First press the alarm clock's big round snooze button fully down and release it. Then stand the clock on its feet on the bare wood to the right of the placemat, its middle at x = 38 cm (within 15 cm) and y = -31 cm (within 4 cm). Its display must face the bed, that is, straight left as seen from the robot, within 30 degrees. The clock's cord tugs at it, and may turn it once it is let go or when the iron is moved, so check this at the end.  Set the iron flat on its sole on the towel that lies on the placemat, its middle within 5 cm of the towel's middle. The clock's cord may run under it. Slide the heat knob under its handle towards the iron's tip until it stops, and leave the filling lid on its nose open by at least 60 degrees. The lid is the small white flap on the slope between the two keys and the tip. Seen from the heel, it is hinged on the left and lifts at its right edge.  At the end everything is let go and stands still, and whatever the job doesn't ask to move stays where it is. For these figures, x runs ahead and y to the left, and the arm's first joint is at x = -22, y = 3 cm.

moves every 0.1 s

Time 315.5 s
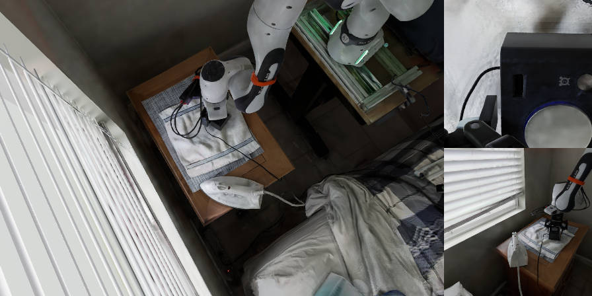C575 R496778357500600499557500582086e560623385

R501499500501500500460
R501499500501500500460
R501499500501500500460
R501499500501500500460
R501499500501500500460
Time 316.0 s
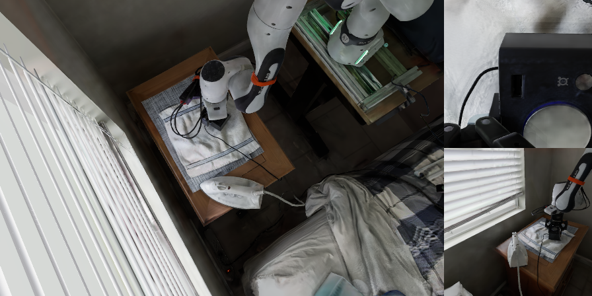C575 R496778357500600499557500582077e560623384

hold
hold
hold
hold
hold
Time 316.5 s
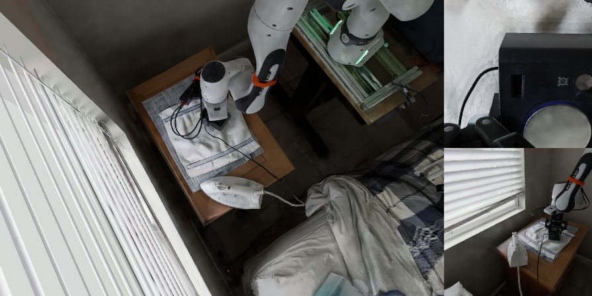C575 R496778356500600500557500582076e560623384

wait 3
R501490501
R501480501
R500469503500504500490
R499461506500506500490
R497463516500517500490
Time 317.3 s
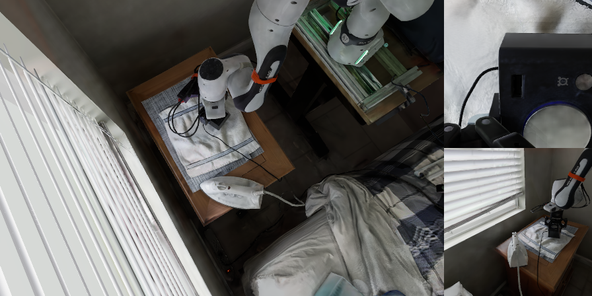C575 R494772357500600500561500580076e562620385

R496468525500527500490
R495479532499534500490
R495488534499537500490
R495493534499539500490
R494496533500540500490
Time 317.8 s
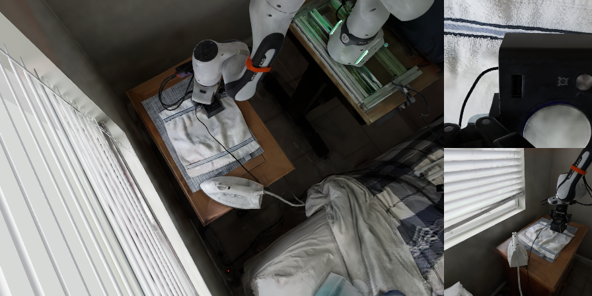C575 R491767367500600500586500551076e564616387

R493496532500540500490
R492496531500540500490
R492497531499540500490
R490498531499541500490
R488498533500541501490
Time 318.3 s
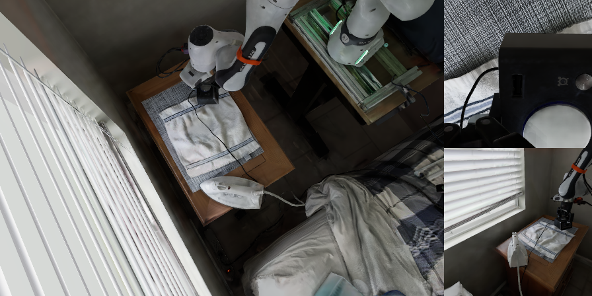C575 R488766379501600500600499502076e564616388

R487499533500541501490
R486501532500540501490
R486503531500540500490
R484504532500540500490
R479504535501541501490
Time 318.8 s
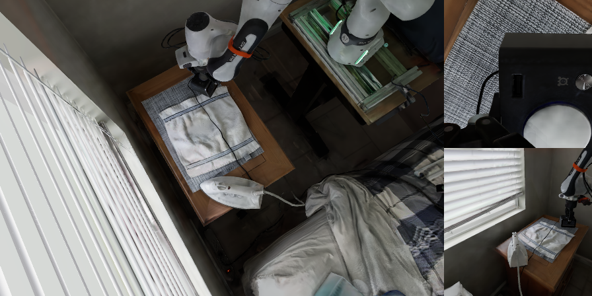C575 R486766390502600499585497448076e563616389

R473504540502542502490
R473504543502541502490
R476507540501540501490
R478510537501539501490
R477512539501539501490
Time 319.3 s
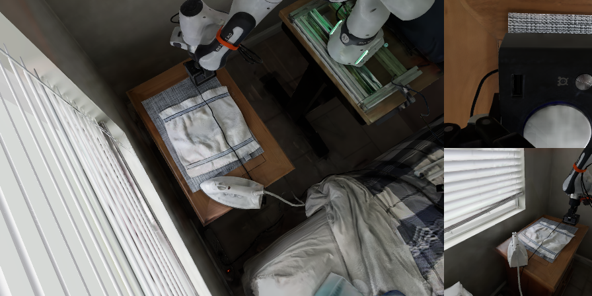C575 R481766403502600499548498412076e561619389

R474514545502539502490
R474516547501539501490
R475518545501538501490
R477519541500535501490
R477520540501533501490
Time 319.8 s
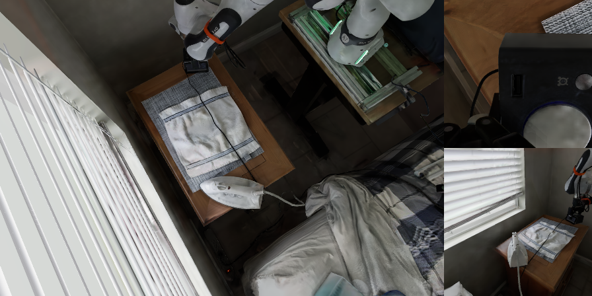C575 R476770416501600499503499400076e556625390

R479520534501524502490
R484521524501514501490
R489517514500507501490
R491513508500504500490
R492509505
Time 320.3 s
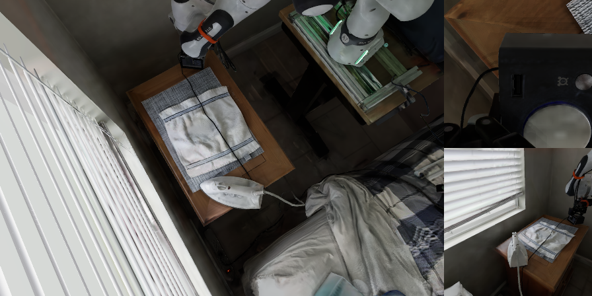C575 R473774422501600500488500401076e553631391

R493506505
R494505506
R495506507
R496506507
R497505505
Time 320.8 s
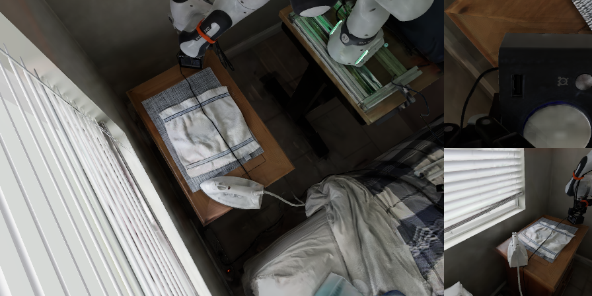C575 R471775424501600501486501401076e552632391

R498503501
R499501499
R499499498
R500499498
hold
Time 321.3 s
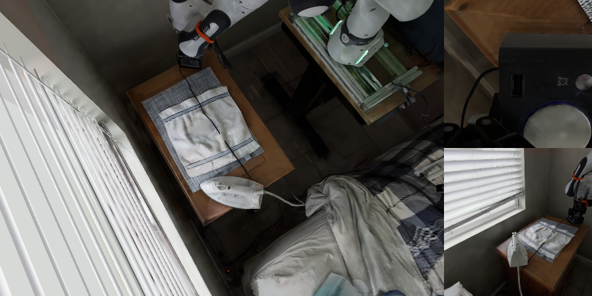C575 R471776424500600500486500401076e551633392

hold
hold
hold
hold
hold
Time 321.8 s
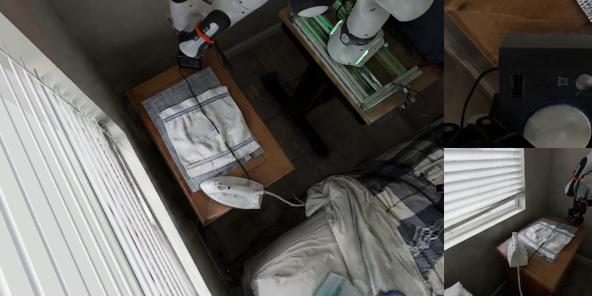C575 R471776423500600500486500401076e551633392

hold
hold
hold
hold
hold
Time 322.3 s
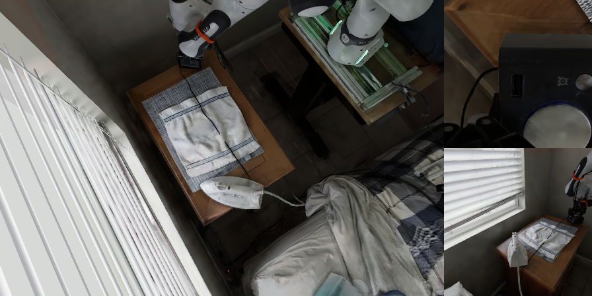C575 R471776423500600500486500401076e551633392

hold
hold
hold
hold
hold
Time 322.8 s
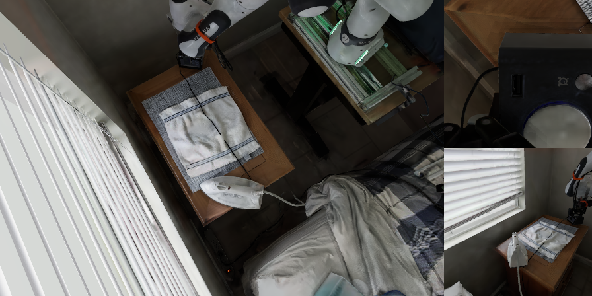C575 R471776424500600500486500401076e551633392

hold
hold
hold
hold
hold
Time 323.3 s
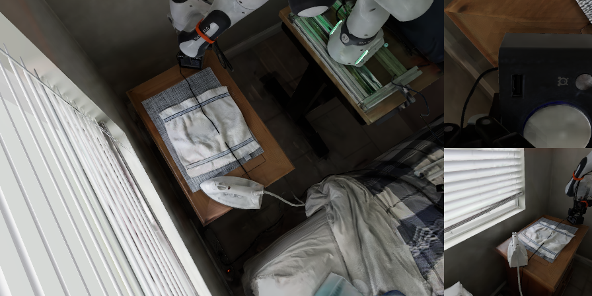C575 R471776424501600500486500401076e552633392

hold
hold
hold
hold
hold
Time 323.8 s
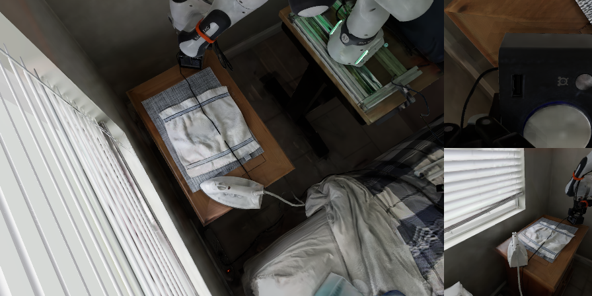C575 R471776424501600500486500401076e552633392

hold
hold
hold
hold
hold
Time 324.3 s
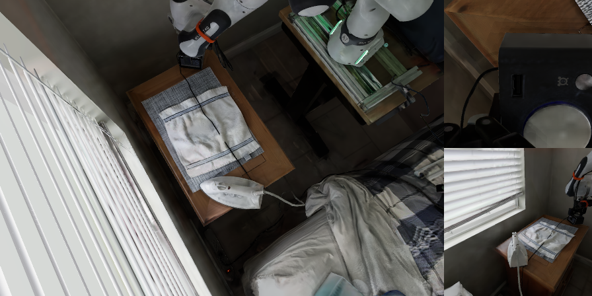C575 R471776424500600500486500401076e552632392

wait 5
R501501499500493500490
R502502497500485500490
R503503496500480500490
R503503496500477500490
R504503498500476500490
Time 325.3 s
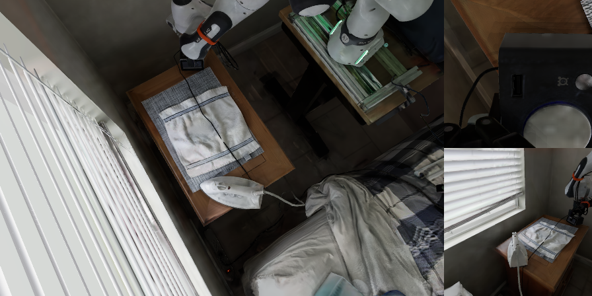C575 R471777422500600500503500400076e552632392

R504502499500477500490
R503503500500483499490
R502504501500489499490
R501505502500494499490
R501507502500497499490
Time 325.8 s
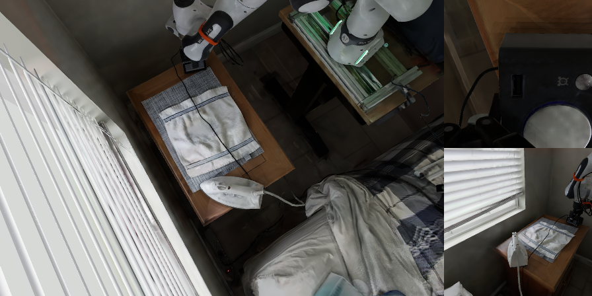C575 R472778421499600500523500403076e551632394

R501506503
R500505503
R500504504501499499514
R500504504501499499510
R500504504501499499510
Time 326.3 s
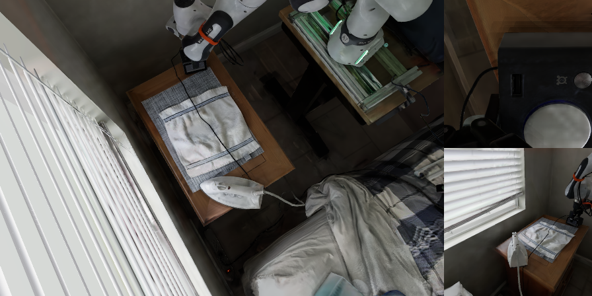C575 R472778421499600499524500403084e551632394

R500504503501499499506
R500504503
R499504501
R499504501
R499503500
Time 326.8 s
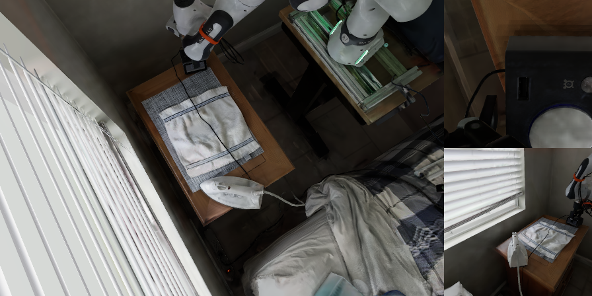C575 R473779422500600500525500403087e551632395

R498503500
R498503500
R498503500
R498503500
R498502500
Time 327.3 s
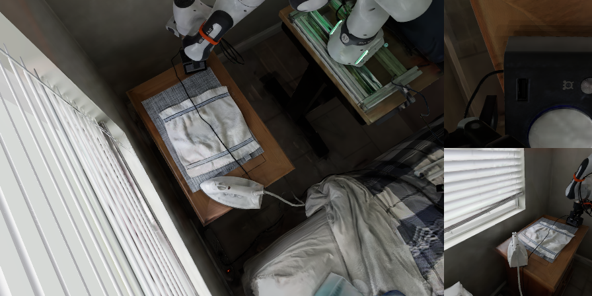C575 R473779421500600500525500403087e551632395

R498502500
R498501500
hold
hold
hold
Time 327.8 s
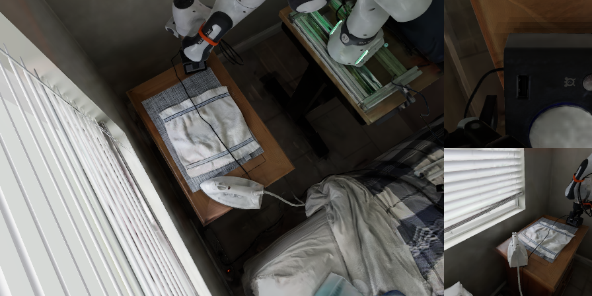C575 R472780421500600500524500403087e550633395

hold
hold
hold
hold
hold
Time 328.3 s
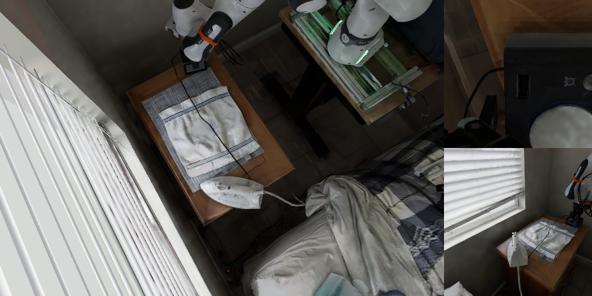C575 R472780421500600500524500403087e550633395

hold
hold
hold
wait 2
R501486500
R501473500
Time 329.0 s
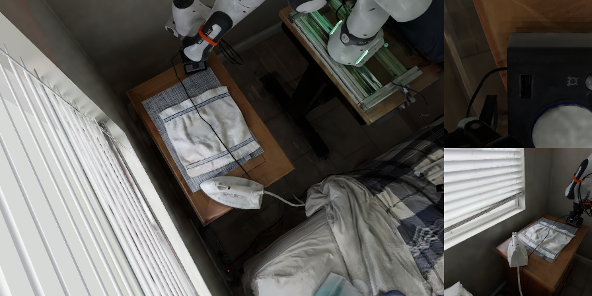C575 R472780422500600500525500403087e550633395

R502459499
R503447496
R508440492
R513438488
R524446466498504499500
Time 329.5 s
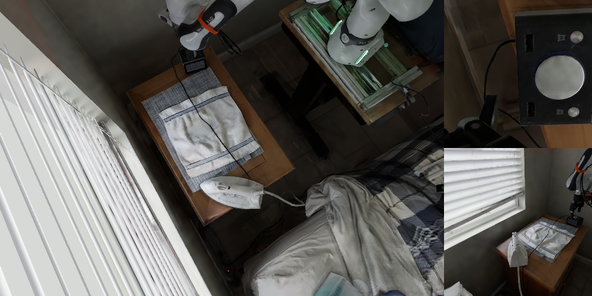C575 R468763422499600502524502403087e556624393

R532455446498506499500
R539468425498508499500
R544479414499509499500
R545485412499509499495
R544487415499510499495
